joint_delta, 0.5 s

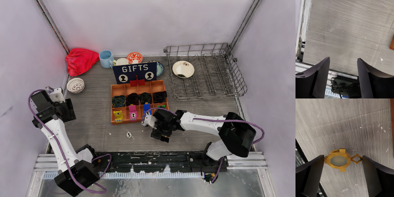R joints 55 84 43 -29 -8 -21, 143 -74 41, 8 36 -93, 98 -21 0, 69. L joints 34 53 55 -59 10 16, 184 406 195, 55 16 -82, 27 -96 -1, 48. Camera -167 -5 978, 50 1 -87, -1 -100 -2

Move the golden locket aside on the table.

R447400408519535605459 L500500500500500500501
